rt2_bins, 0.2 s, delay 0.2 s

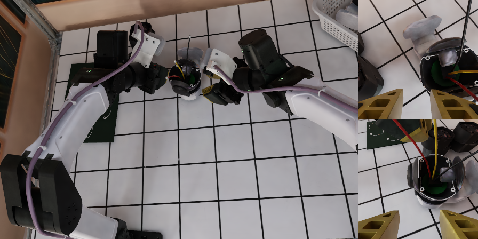R 380 90 138, 22 82 -52, 97 -24 2, 37. L 420 223 140, 55 -30 -78, -46 -89 2, 23. Camera -10 -20 877, 36 22 -91, 8 -98 -20

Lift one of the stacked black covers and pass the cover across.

0 113 122 126 132 129 152 44 127 142 120 124 117 150 66
